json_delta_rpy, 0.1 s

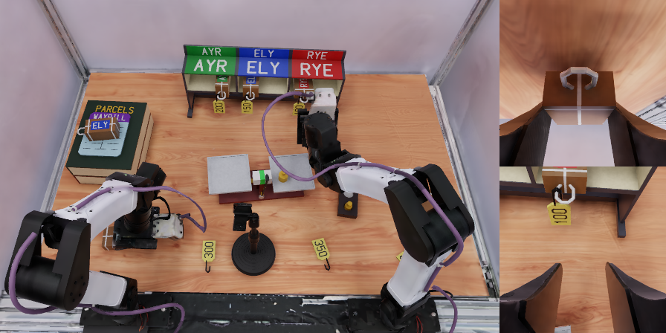R 455 -141 128, 94 -3 -33, -1 -100 7, 45. L 172 344 36, -5 26 -96, -100 -9 2, 52. Camera -164 16 965, 50 1 -86, 2 -100 0

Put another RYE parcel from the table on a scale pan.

{"right": {"position": {"x": 0.1, "y": 0.4, "z": 1.0}, "rotation": {"roll": 0.0, "pitch": 0.0, "yaw": -0.2}, "grip": 0.50}, "left": {"position": {"x": 1.2, "y": -6.3, "z": 4.0}, "rotation": {"roll": -1.5, "pitch": -0.7, "yaw": 1.2}, "grip": 0.43}}
